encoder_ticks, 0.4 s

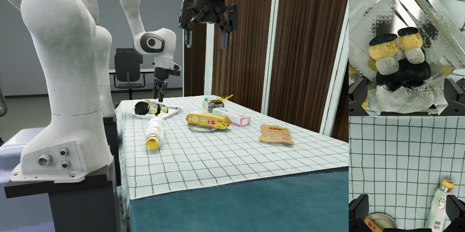R joints 0 -40 -1 -154 -1 112 45, 325 -260 309, -3 -1 -100, -100 1 3, 85. L joints 22 -9 -23 -169 -11 149 -44, 278 250 77, -19 -3 -98, 14 -99 1, 85. Camera 105 -795 280, 23 94 -26, 97 -24 -1
2048,1593,2036,295,2035,3327,2560,85,2298,1945,1781,128,1925,3741,1543,85

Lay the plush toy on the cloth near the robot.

2048,1593,2036,295,2035,3327,2560,85,2310,2005,1776,122,1960,3806,1517,85
